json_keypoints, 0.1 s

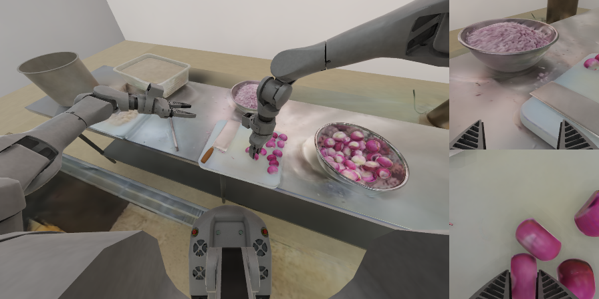R 430 -118 55, 0 0 -100, 66 -75 0, 24. L 637 204 158, 38 -80 -47, -91 -42 0, 75. Base. Head 0 54. Camera 50 26 626, 58 0 -81, 0 -100 -1
{"right": {"points": [429.9, -117.4, 174.9, 415.2, -101.3, 54.9, 444.3, -134.7, 55.0]}, "left": {"points": [592.4, 299.5, 214.6, 594.6, 183.6, 158.1, 680.3, 223.7, 158.5]}, "base": [0.0, 0.0, 0.000], "head": [0.000, 0.943]}

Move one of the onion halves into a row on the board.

{"right": {"points": [429.6, -119.0, 185.8, 416.5, -104.7, 65.7, 442.4, -134.4, 65.8]}, "left": {"points": [592.5, 299.5, 214.7, 594.5, 183.5, 158.2, 680.4, 223.7, 158.3]}, "base": [-0.2, -0.1, 0.000]}
